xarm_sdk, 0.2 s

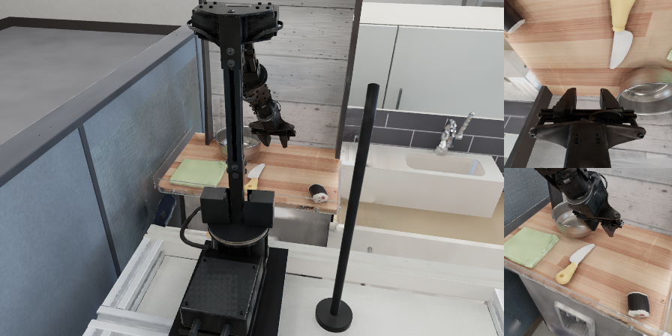R 307 -11 84, 46 -17 -87, 14 98 -12, 36. Camera -455 -116 505, 82 17 -54, 20 -98 0
arm.set_servo_cartesian([306.5, -11.2, 84.2, -171.9, 28.2, 175.9])
arm.set_gripper_position(545)

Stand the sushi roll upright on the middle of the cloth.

arm.set_servo_cartesian([277.0, -47.0, 86.2, -168.0, 36.4, 187.7])
arm.set_gripper_position(616)
